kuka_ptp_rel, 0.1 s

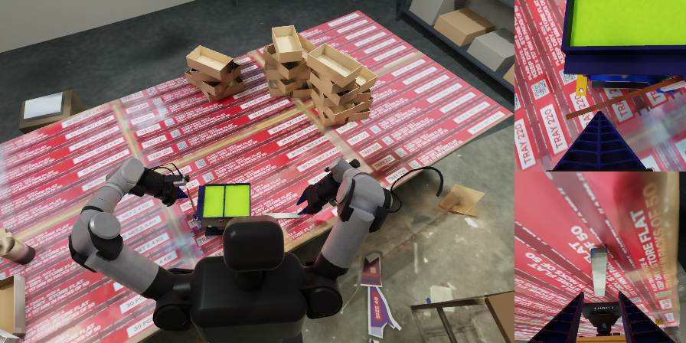R joints 33 -159 -2 -99 159 55 -33, 354 -221 72, -2 48 -87, -100 4 4, 46. L joints 25 141 18 -91 -7 -62 9, 398 239 164, 10 -56 -82, -99 -2 -10, 0. Camera -200 -37 1220, 55 -1 -83, -6 -100 -3

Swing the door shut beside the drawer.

R: GRIP(45.9)
L: PTP_REL {A1 0.15, A2 0.31, A3 0.20, A4 -0.18, A5 0.21, A6 0.40, A7 -0.24}
